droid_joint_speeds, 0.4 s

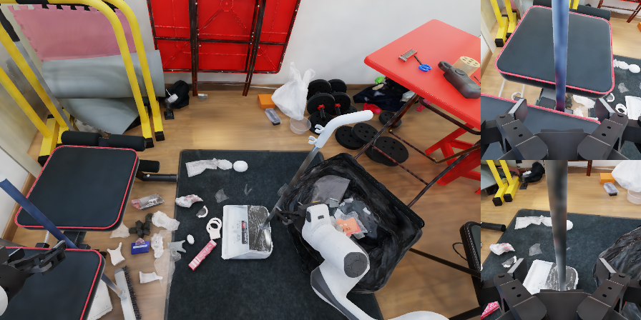R joints 16 -38 -5 -159 -35 172 -7, 473 -117 418, 78 13 -61, 12 -99 -6, 85. L joints 22 -32 26 -120 -26 119 6, 371 588 582, 72 -5 -69, 4 -99 11, 85. Camera 153 220 1197, 57 -20 -80, -17 -98 12

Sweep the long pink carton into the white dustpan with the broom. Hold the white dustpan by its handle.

[0.01, 0.00, -0.02, 0.01, -0.02, -0.01, 0.00, 0.00, 0.00, 0.01, 0.00, 0.01, 0.00, 0.00, 0.00, 0.00]
